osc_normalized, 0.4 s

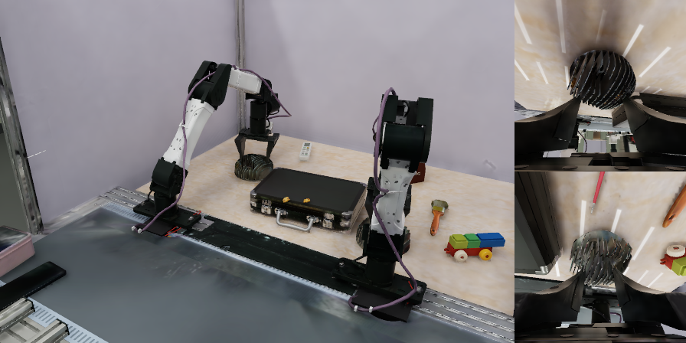R 195 -263 60, 26 4 -97, 18 -98 1, 58. L 397 239 59, -2 0 -100, 27 -96 -1, 84. Camera -836 -459 670, 79 44 -42, 49 -87 0

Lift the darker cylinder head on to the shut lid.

[0.005, -0.006, -0.004, -0.010, -0.005, -0.003, -0.52, 0.000, 0.000, 0.000, 0.005, -0.010, -0.001, 0.05]
